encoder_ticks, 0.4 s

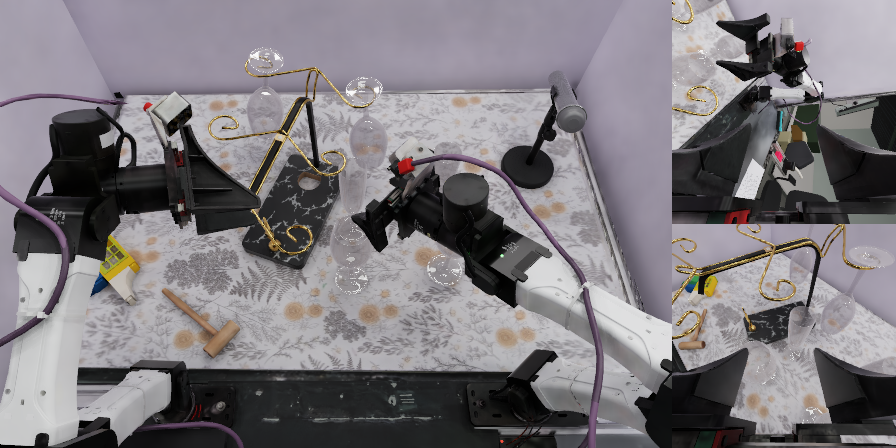R joints 40 61 43 6 -6 -2, 276 -48 253, 68 70 -21, 73 -69 4, 91. L joints -3 58 78 -50 71 -40, 161 126 411, 23 -96 -17, -31 -24 92, 91. Camera -190 3 940, 52 2 -85, 0 -100 -2
2508,2745,2533,2121,1982,2022,91,2013,2713,2930,1481,2858,1592,91

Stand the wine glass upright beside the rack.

2511,2739,2555,2137,1974,2035,92,2013,2713,2930,1481,2858,1592,91
